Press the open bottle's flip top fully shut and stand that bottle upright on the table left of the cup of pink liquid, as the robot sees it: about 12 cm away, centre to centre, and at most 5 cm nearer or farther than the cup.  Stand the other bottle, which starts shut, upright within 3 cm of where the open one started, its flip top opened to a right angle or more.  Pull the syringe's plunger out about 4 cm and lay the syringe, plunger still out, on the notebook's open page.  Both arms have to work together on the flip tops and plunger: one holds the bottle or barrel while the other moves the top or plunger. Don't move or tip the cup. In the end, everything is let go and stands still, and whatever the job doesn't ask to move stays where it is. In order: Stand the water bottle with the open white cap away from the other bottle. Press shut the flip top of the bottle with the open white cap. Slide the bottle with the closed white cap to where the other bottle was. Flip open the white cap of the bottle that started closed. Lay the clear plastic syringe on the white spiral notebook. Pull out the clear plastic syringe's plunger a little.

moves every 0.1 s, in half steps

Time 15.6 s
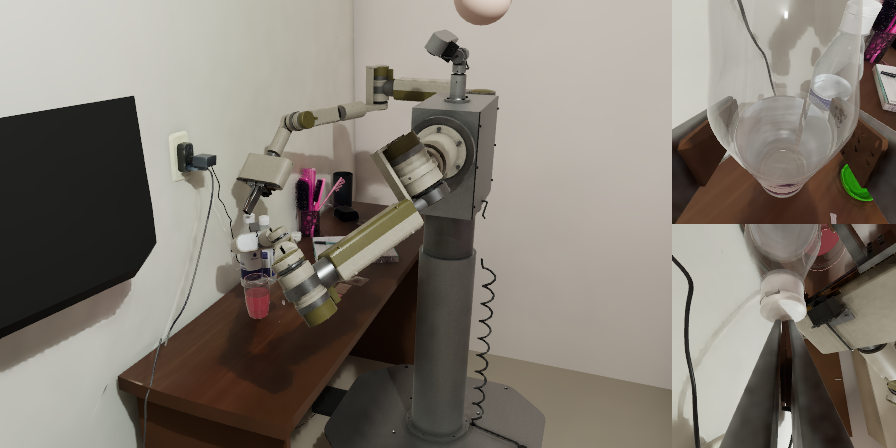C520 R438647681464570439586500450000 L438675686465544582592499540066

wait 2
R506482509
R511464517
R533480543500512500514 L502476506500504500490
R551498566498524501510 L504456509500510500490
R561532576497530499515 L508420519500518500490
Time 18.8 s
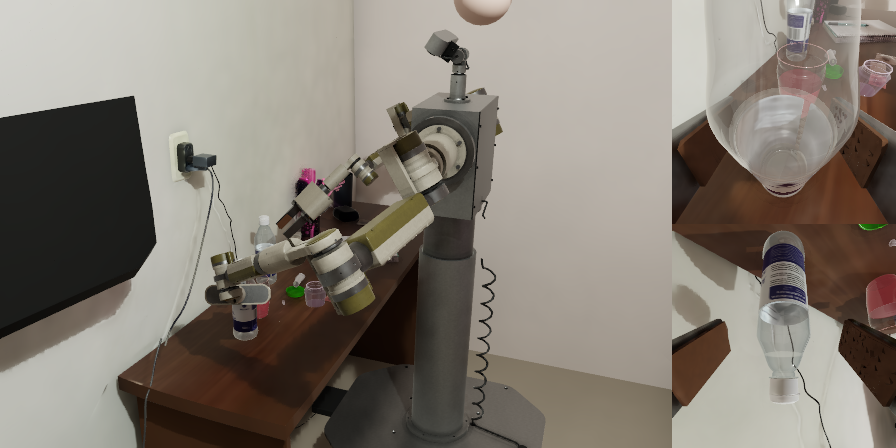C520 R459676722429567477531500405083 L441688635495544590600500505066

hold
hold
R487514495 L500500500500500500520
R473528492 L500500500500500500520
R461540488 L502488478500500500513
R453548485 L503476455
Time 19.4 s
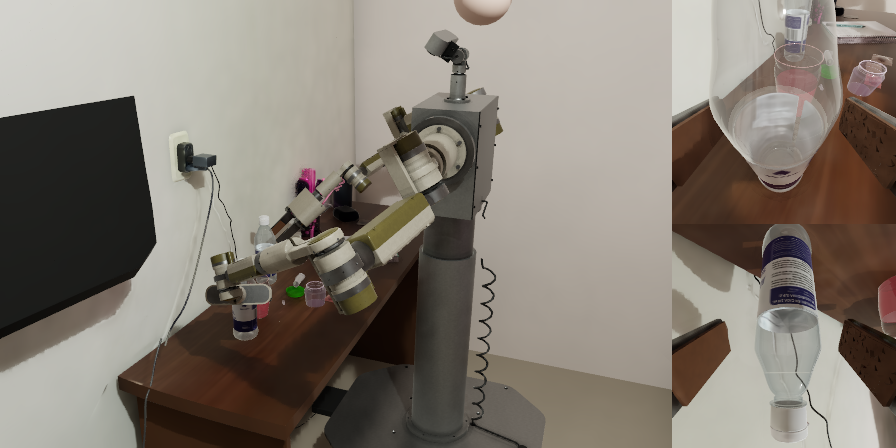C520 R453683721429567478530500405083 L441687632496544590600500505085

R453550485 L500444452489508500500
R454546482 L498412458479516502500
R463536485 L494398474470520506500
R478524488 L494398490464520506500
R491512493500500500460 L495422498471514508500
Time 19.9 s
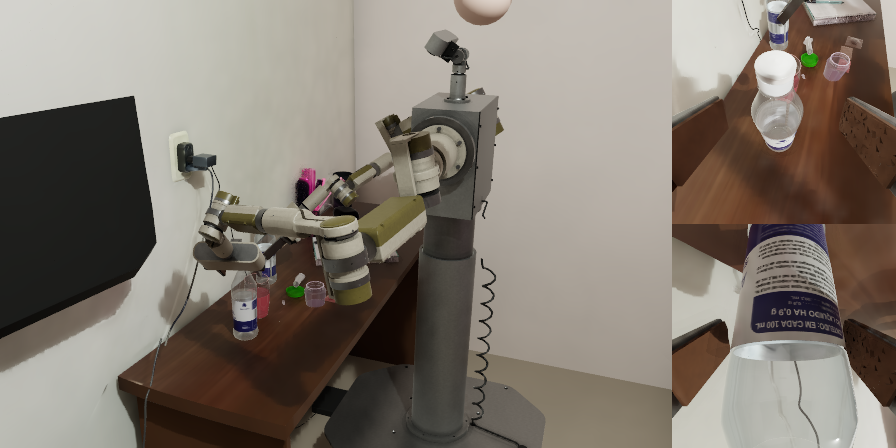C520 R443692717429567477530500405075 L442665624508564576600499490085

R499502498500500500460 L494446500481506506500
R500500500500500500460 L498476501490504502500
R498502501500500500460 L497492503
R500500500500500500460
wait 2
R498482494 L509496522493504503495
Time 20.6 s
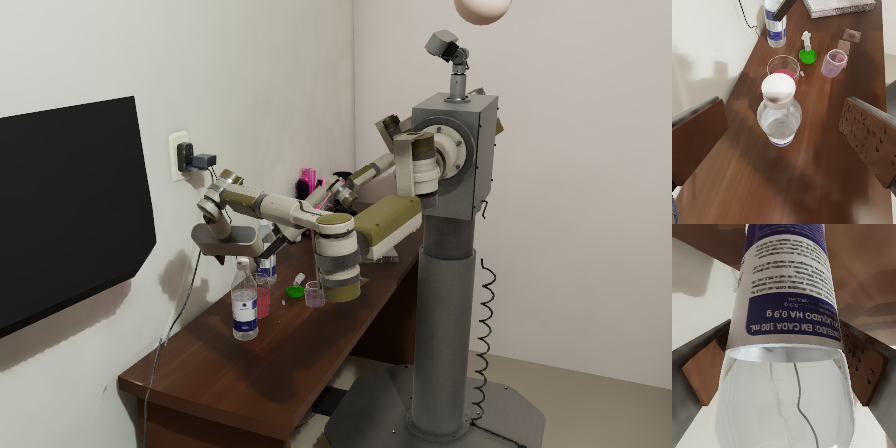C520 R443692717429567478530500405066 L442660625509570571599500488084

R495464489 L517492543486508508495
R490474465500498500490 L529484577476516516488
R486488439500494500490 L538480599469520519489
R484506424500492500490 L542476613468522522484
R482516423500492500490 L541478615468522522487
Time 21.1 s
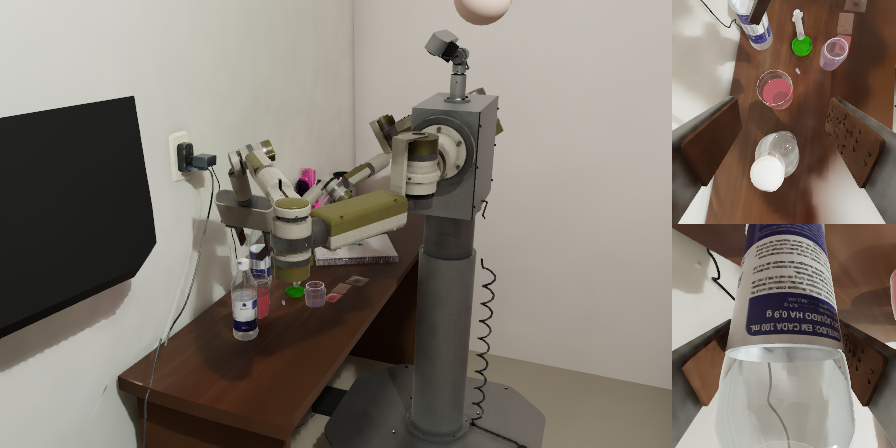C520 R440690705430568476533500406066 L450656647505587549596509473063

R476508421500488500490 L526480621465516525480
R470500426500484500490 L514484624462510528482
R466496453500484500490 L480494616463494532471
R465498482500486500490 L453502608467478535476
R478508494501492502490 L436508576476472531479
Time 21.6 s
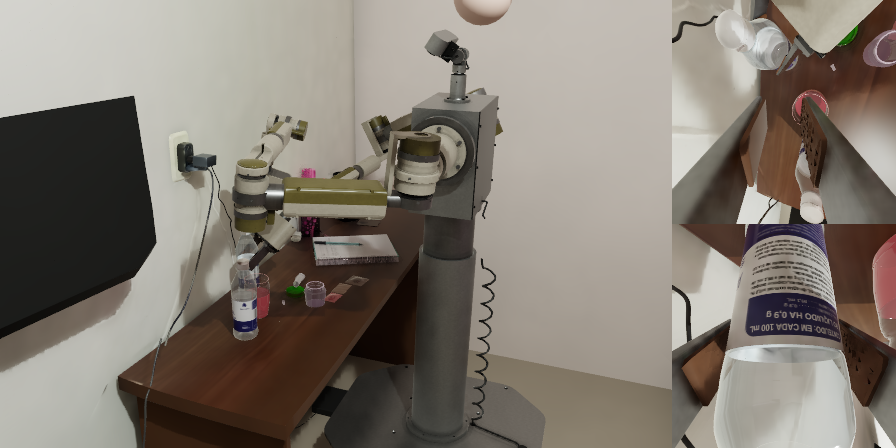C520 R433691692435568466545500411066 L445654672480596518593524473025

R492520497 L431514554485470528484
R498514494 L447514530492476518488
R499504498 L469512519496484512492
L486506508498492505500
L497502503
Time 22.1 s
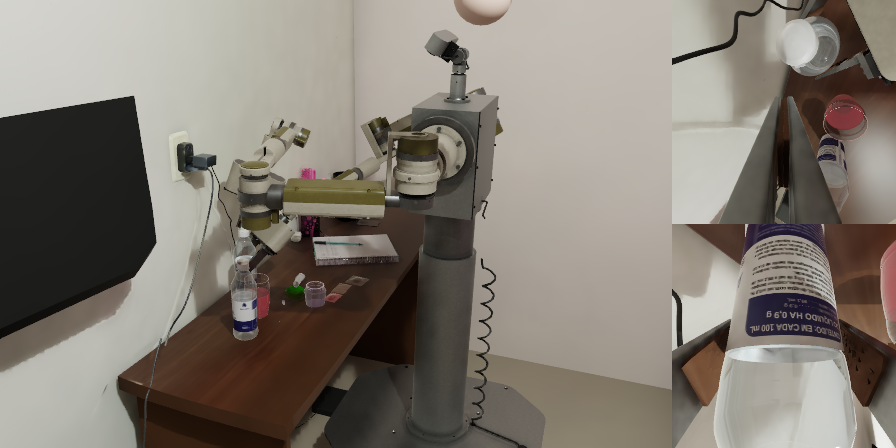C520 R431692691434567466546501411066 L433657680463593505592537489000

hold
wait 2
L500502522500496500500
L501504545501492497500
L503506566501488497500
L503506576499486498500
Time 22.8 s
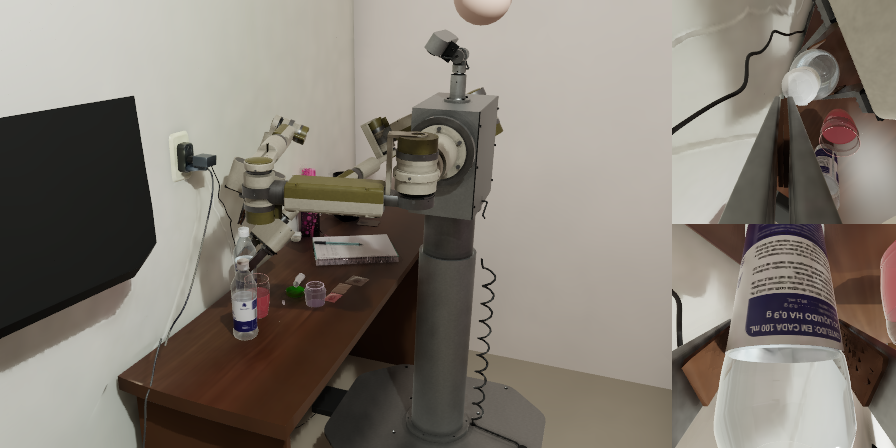C520 R431692691434567466546501411066 L432658690464593502593536496000

L505512576498488496500
L504518568500490496500
L504532537501494497500
L504542509
L503534492
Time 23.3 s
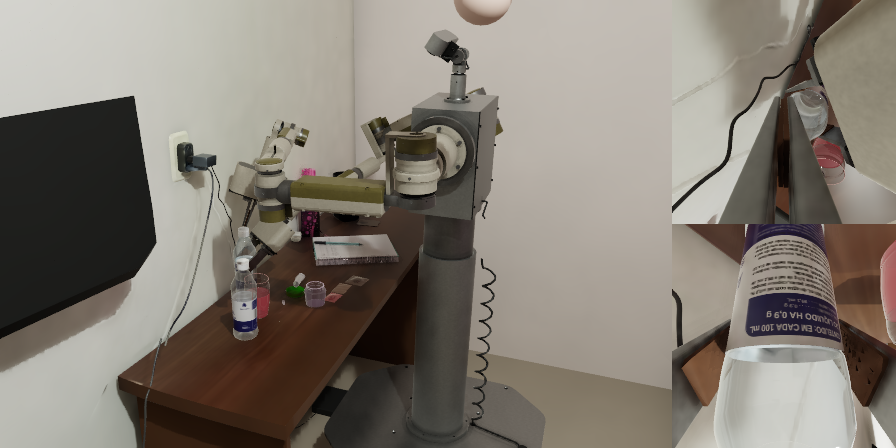C520 R431692691434567466546501411066 L433665701466594500594534501000

L504520483
L502504484
L501492487
L501484491
L500480496
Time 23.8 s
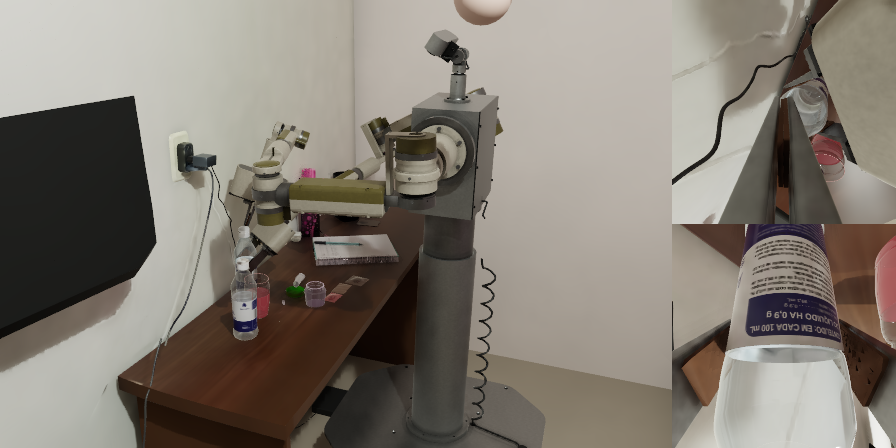C520 R432692690434567465547501412066 L434664698466594500594534501000

L500478494
L500478489
L500484483
L502490478
L502496473
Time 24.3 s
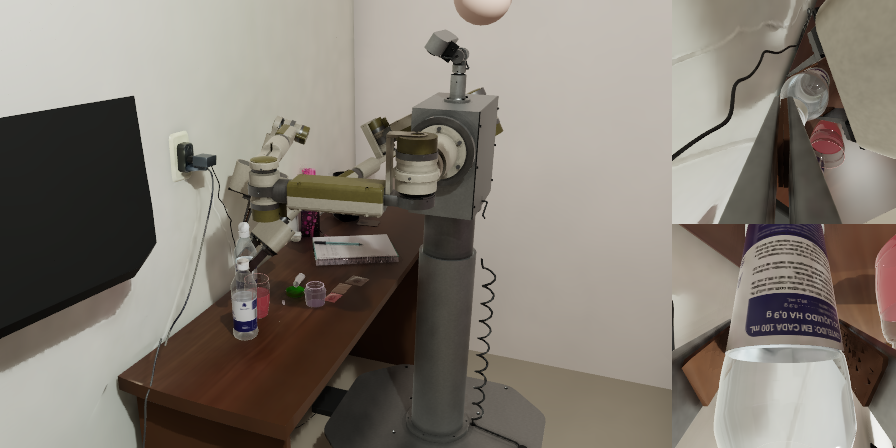C520 R432692690434567465547500412066 L434660694466594500594534501000

L501500471
L500504474
L502506478
L502502488
L500502496
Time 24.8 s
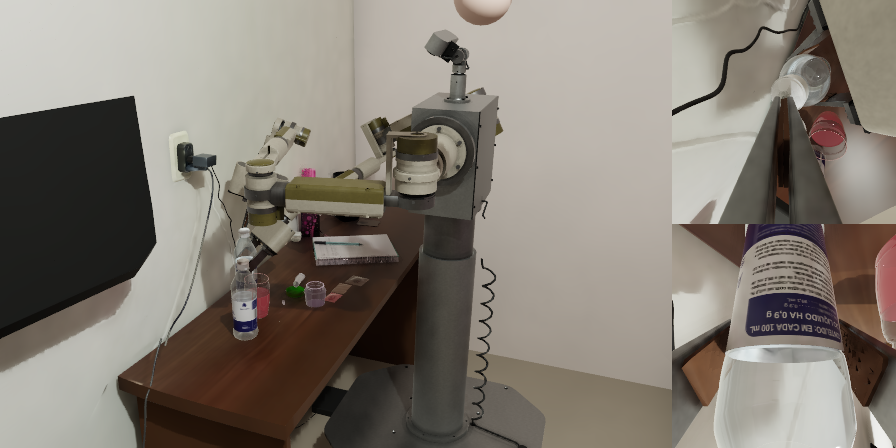C520 R432692690434567465547500412066 L435661689466594500594534501000

hold
hold
hold
hold
R500500500500500500519
R500500500500500500519
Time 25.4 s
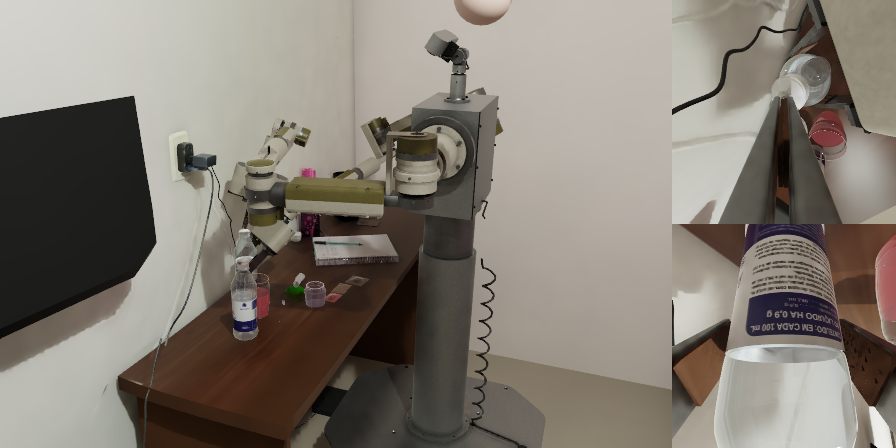C520 R432692690434567465547500412078 L435661689466594500594534501000

R500500500500500500512
hold
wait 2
R518484508 L506480504
R535466516 L513462510
R548452528 L542478507501500491514
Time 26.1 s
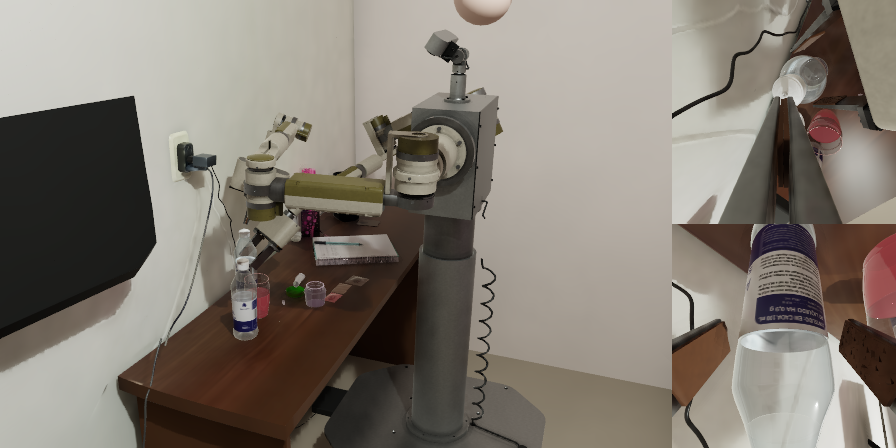C520 R437688693434567465547500412084 L437657689468595500595532502005

R559442534502496499500 L574502500501498480511
R561486544523476486489 L588530492501498471518
R559530549540456477489 L592550488502498467515
R559540543540448475485 L583550488499496472515
R558542537539444473487 L571544488499498477511
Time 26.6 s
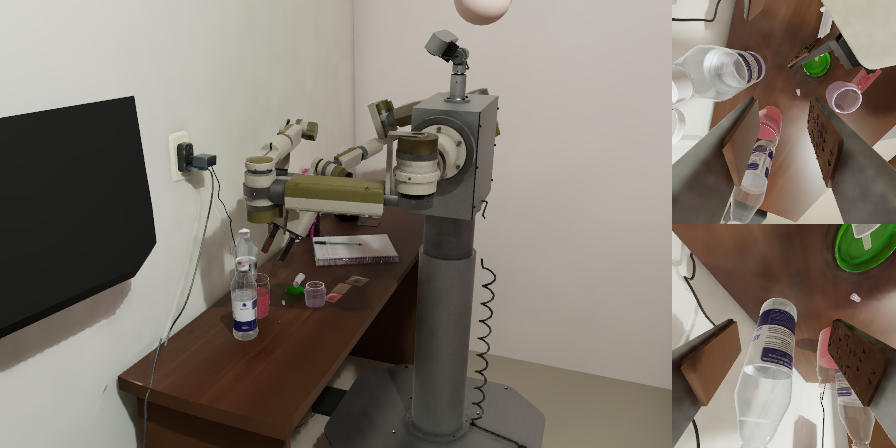C520 R453690703455583468572512431066 L458665688490600500599510504036

R562540535538442472485 L549530493501500482507
R565534532534442471488 L530518494500498489500
R554522526526450474489 L514510497
R547516520520458479492 L504502498
R536510513514470486494
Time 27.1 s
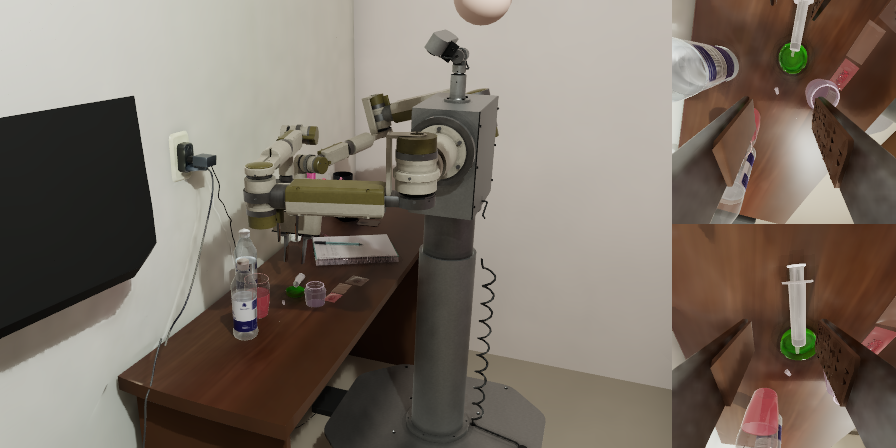C520 R470699713493598483598503480045 L466670686500600500600500505043

R522506506507482491500
R510502503504490494500
hold
hold
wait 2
R500520496
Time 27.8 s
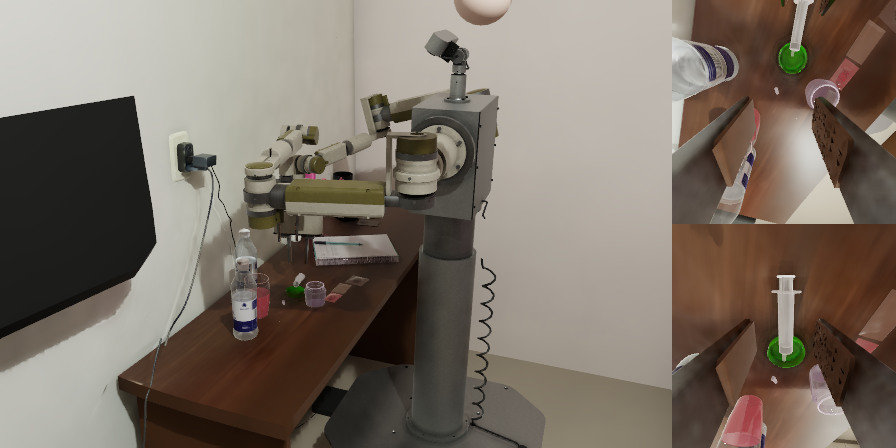C520 R472700714498599485599500487043 L466670686500600500600500505043

R501540493
R503554492
R503560492
R505552491
R505542491
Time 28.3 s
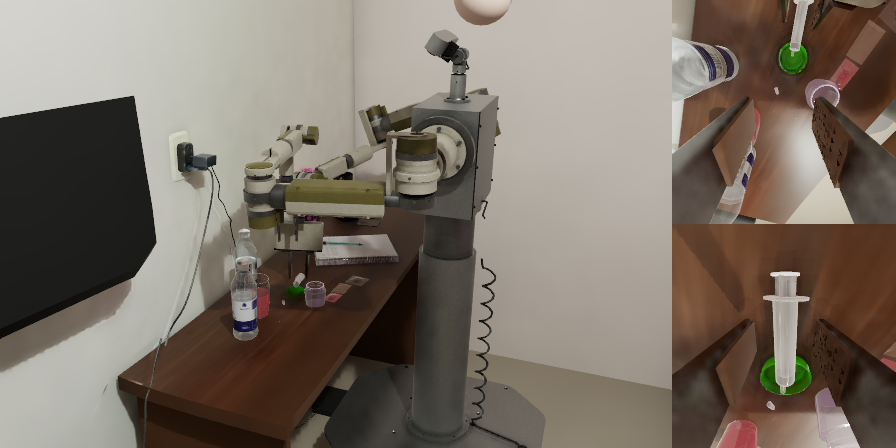C520 R472713712498599486599500487043 L466670686500600500600500505043

R502522495500500500467
R501506497500500500467
R500500500500500500488
R500500500500500500493
R500500500500500500493
R502500499500500500493
R501478502
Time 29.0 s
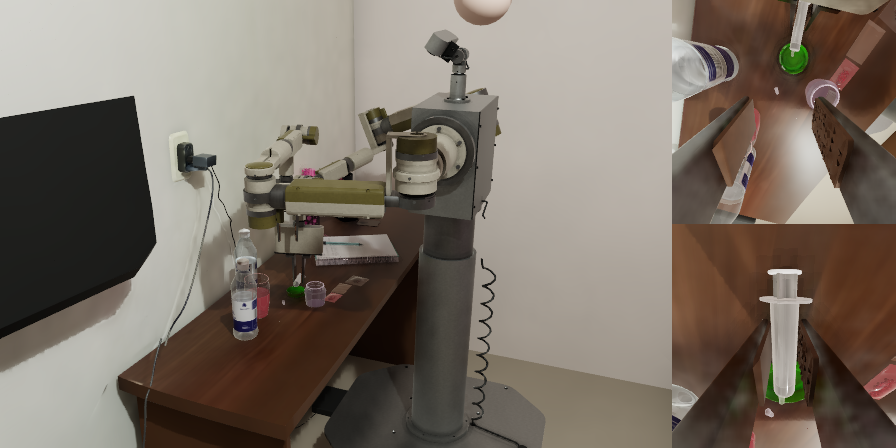C520 R472714711498599485599500487017 L466670686500600500600500505043

R501454502500502500490
R506450519505530496490
R514458535508556493504
R520472548511572491500 L492522512513498499500
R525482555514582488490 L486542523524496496500
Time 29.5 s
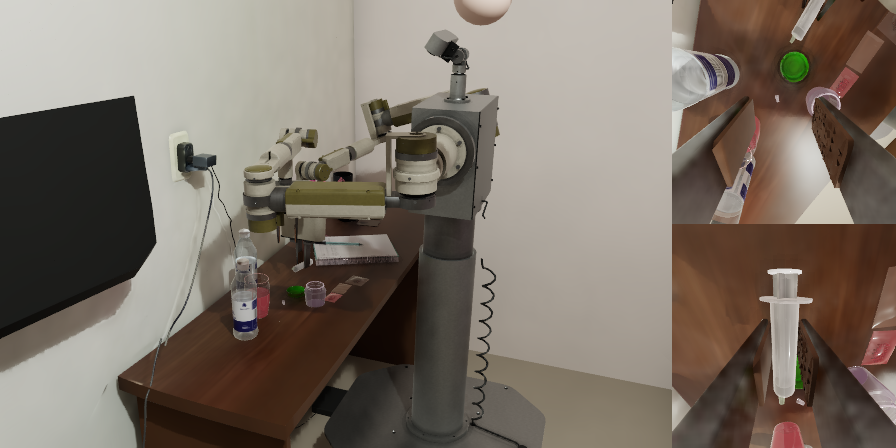C520 R476704719500600493582496443017 L465673689500600507600499506043

R527484556514584488490 L492562538540490497500
R527484556514586488504 L497574555551484499500
R526484552512586487500 L522562564552482505500
R524484548507584486490 L547550572551478507500
R521486547502586484490 L574532576545478510500
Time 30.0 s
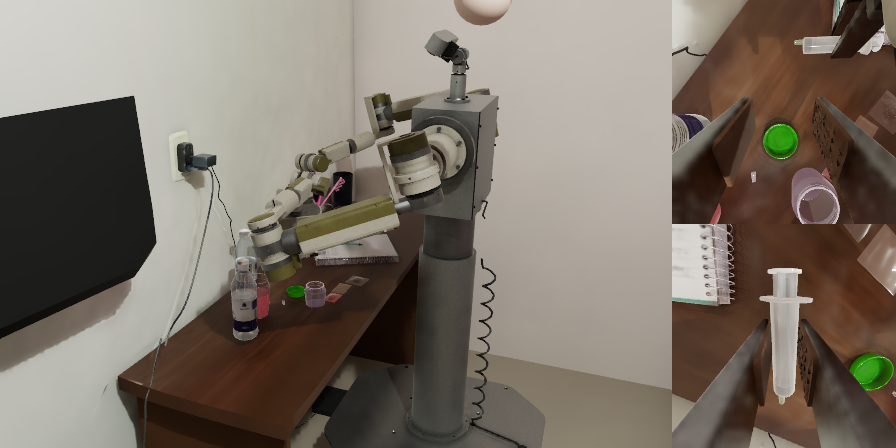C520 R484700733512599499512497401017 L470687707491585551597497523043

R521488546500586483504 L586514577539478516500
R519488542496586484500 L602504581537480515500
R518488538493588483490 L603502577534478514500
R516490543493582483490 L593500568529480514500
R515490537492576486504 L585500560525484509500
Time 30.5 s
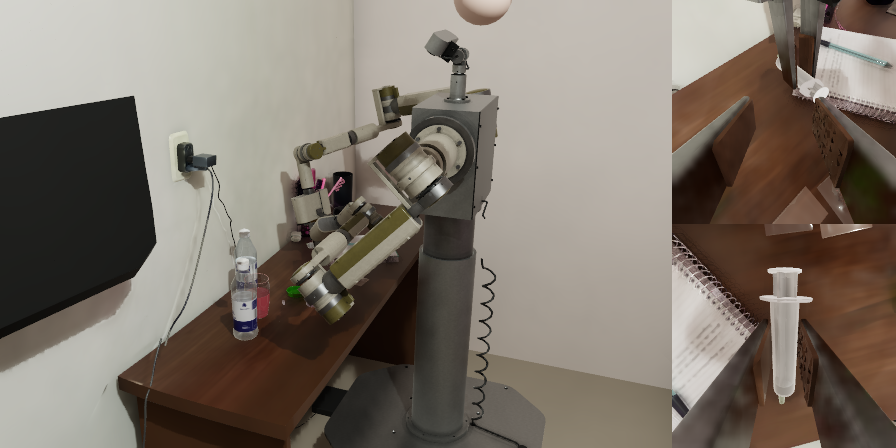C520 R489697743519596480435497424017 L493687726466562571591501542043

R513492531495564489500 L559500543517490506500
R511494526496550491490 L543504526512494502500
R509496516497534493490 L518500512505496502500
R506496510498522496504 L505504502
R502498506499510498500
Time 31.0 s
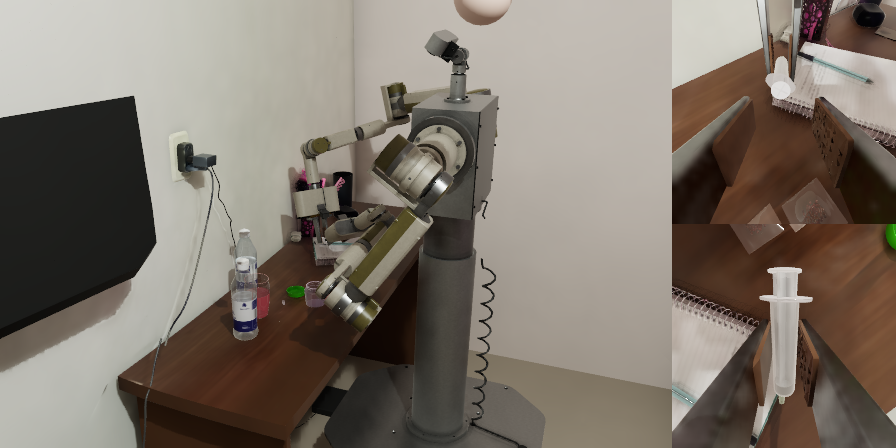C520 R491696747516594470412500453017 L500688731462556573589499546043

R501500502500500500490
hold
R500500500500500500504
hold
R500500500500500500490
